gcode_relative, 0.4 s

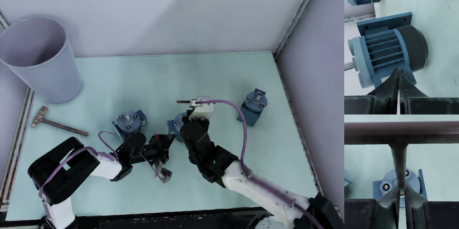R 342 -81 199, 95 8 -31, 6 -100 -7, 7. L 321 -23 63, 36 -86 -35, -14 33 -94, 2. Camera -41 -21 926, 47 0 -88, 4 -100 2

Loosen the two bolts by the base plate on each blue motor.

T1 G91 G1 X-1.1 Y-1.1 Z-13.6 A-1.9 B1.6 C-0.1 S0.0
T2 G91 G1 X0.0 Y0.0 Z0.0 A0.0 B0.0 C0.0 S1.6
